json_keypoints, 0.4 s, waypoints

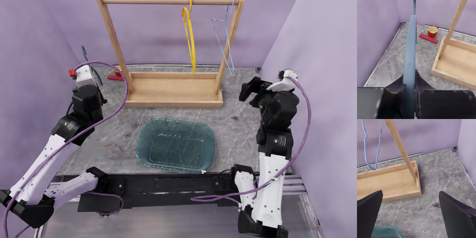R 253 -331 393, 99 -10 -11, -13 -97 -22, 87. L 291 282 350, 93 33 -18, 33 -94 -1, 6. Camera -195 -33 940, 51 -2 -86, -3 -100 1
{"right": {"points": [134.8, -318.9, 406.5, 260.2, -279.4, 405.5, 246.7, -383.0, 381.5]}, "left": {"points": [180.2, 242.3, 371.7, 295.7, 269.6, 349.9, 287.1, 294.1, 350.2]}}

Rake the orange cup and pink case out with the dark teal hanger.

{"right": {"points": [134.8, -318.9, 406.5, 260.2, -279.4, 405.7, 246.7, -383.0, 381.6]}, "left": {"points": [252.3, 262.4, 355.8, 369.0, 276.2, 329.6, 365.1, 295.8, 330.2]}}
